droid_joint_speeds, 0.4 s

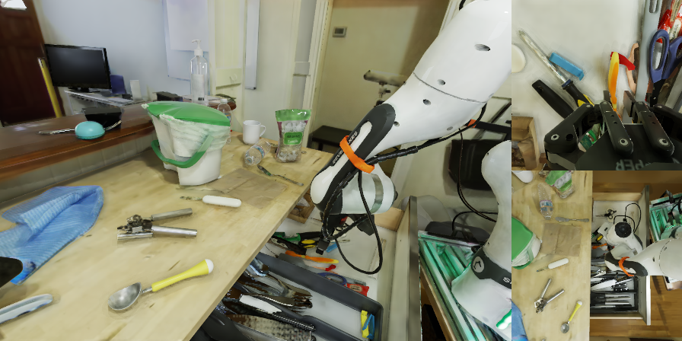R joints 44 25 -42 -151 73 165 -58, 390 -87 -133, 10 -2 -99, 16 99 0, 27. Camera 470 524 410, 20 -87 -45, -97 -25 5

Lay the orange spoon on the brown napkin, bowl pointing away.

[0.00, 0.00, 0.00, 0.00, 0.01, 0.00, -0.01, 0.70]
